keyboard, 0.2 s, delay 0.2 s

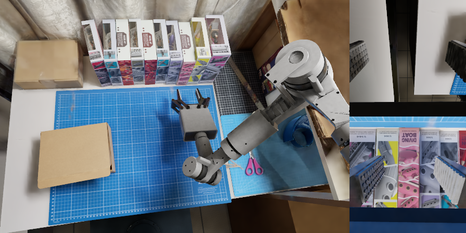R 132 681 300, -9 47 88, -99 0 -10, 60. L -489 617 84, 1 100 -1, 99 -1 13, 81. Camera 775, 12 95 29, 99 -13 0

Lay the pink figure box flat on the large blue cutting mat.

R> a2 w19 x1
